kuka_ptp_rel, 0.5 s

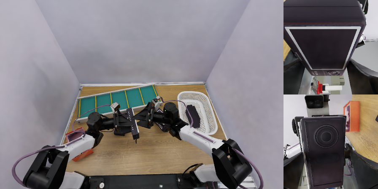R joints 29 82 44 27 -42 74, 273 5 241, 32 94 -13, 9 -17 -98, 86. L joints -22 85 34 54 61 -89, 239 31 241, 13 -99 2, -6 1 100, 76. Camera -66 -8 887, 62 -3 -78, -5 -100 -1

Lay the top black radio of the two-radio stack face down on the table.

R: PTP_REL {A1 1.47, A2 3.88, A3 -3.61, A4 14.33, A5 0.44, A6 7.68}
L: PTP_REL {A1 0.01, A2 0.00, A3 0.00, A4 -0.08, A5 0.00, A6 0.00}
L: GRIP(60.4)
